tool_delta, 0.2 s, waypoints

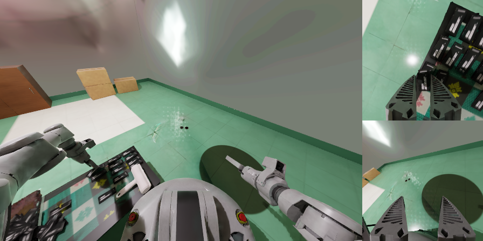R 307 510 303, 2 62 78, 86 39 -33, 119. L -628 693 392, -1 100 5, 94 2 -35, 47. Base. Camera 733, 0 59 81, 100 0 0

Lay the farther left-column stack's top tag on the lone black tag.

R500500500 L495505506499499501501 B500500500
